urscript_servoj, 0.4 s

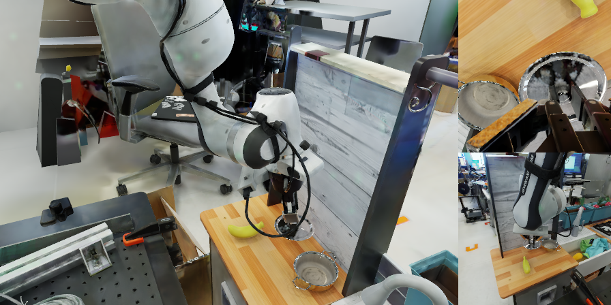R joints 25 58 -11 -99 0 165 49, 646 146 73, 17 -10 -98, 50 86 0, 17. Camera 263 -387 639, 32 80 -50, 93 -37 0
servoj([0.4340, 1.0062, -0.1939, -1.7339, 0.0059, 2.8795, 0.8609])
rq_move(204)

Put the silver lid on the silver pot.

servoj([0.4446, 0.9980, -0.2036, -1.7424, 0.0053, 2.8742, 0.8621])
rq_move(255)
